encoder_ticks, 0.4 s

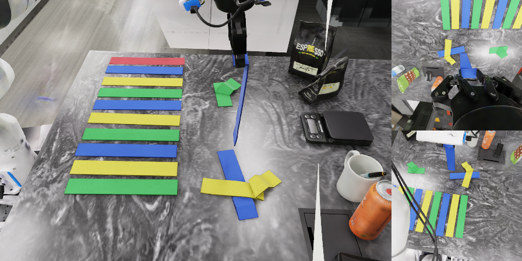R joints -12 18 -2 -63 1 90 -6, 657 -154 326, 15 -3 -99, 15 99 0, 49. Camera 472 -766 711, 11 71 -70, 99 -14 1
1915,2258,2021,1330,2064,3077,1980,49

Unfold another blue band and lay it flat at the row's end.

1748,2271,2014,1319,2070,3038,1808,10
